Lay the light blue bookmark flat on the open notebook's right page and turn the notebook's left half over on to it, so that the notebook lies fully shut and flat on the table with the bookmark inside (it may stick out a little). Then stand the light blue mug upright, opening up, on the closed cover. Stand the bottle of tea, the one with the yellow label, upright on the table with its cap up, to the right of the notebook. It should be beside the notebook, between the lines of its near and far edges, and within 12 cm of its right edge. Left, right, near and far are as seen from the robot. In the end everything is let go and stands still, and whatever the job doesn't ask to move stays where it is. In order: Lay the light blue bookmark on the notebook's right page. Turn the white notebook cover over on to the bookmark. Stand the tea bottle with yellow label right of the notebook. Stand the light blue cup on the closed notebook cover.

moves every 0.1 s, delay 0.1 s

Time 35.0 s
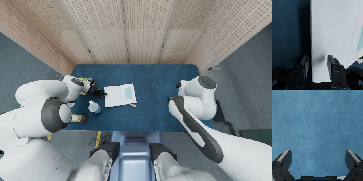C568 R569668293500600500599500484080e560550187 L424711325569572487573433514030e414580255

L500499500500500500470
L500499500500500500474
L500499500500500500484
L500499499499499501486
L500499499499499501486
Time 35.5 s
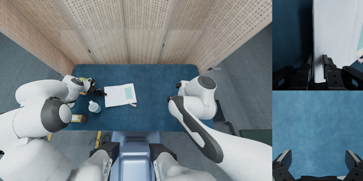C568 R569668293500600500599500484080e560550187 L424711325569572487573432513014e414580255

L500499499498499501486
hold
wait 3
L498493498
L497485498
L499475499
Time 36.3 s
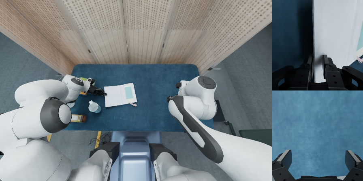C568 R569668293500600500599500484080e560550187 L425710325569572487573433514014e414579255

L501467499
L507460499500502501518
L513457498499502503519
L521459498498503510519
L529460498497503517510
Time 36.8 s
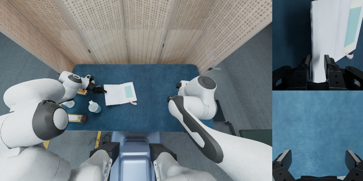C568 R569668293500600500599500484080e560550187 L428699327568572488573434516024e417574250

L535465499497503521500
L539468501499502523500
L533475500500501519500
L532481500501501519500
L530486500501500520500
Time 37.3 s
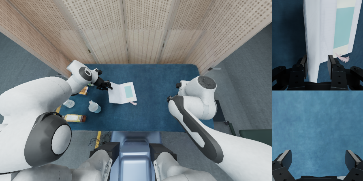C568 R569668293500600500599500484080e560550187 L443687330549586485587454518030e428566242

L524490500501501518500
L528493502501501521500
L530496504501501523500
L531501505501501526500
L533504507502501527500
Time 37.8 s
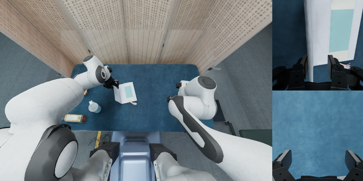C568 R569668293500600500599500484080e560550187 L456685331525596486596478520030e436563237

L532509511502502528511
L531514515502502528511
L529522519501502528516
L528529520500502528508
L516524518499502521506
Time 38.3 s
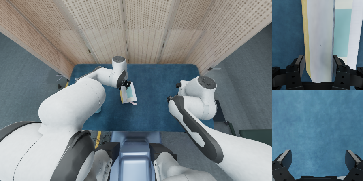C568 R569668293500600500599500484080e560550187 L472688331492599489597510520046e447566238

L514527519499503522500
L512529520499503523500
L507523519499502520500
L511527518499503520500
L512530518499503521500
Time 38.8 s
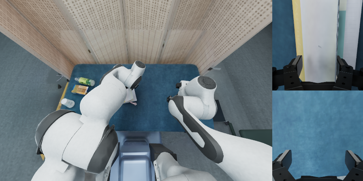C568 R569668293500600500599500484080e560550187 L481698332468594490593533519049e460576245

L510530518499503519500
L510530518500503515500
L508524518500502510500
L506517517499502507500
L508504517499501506500
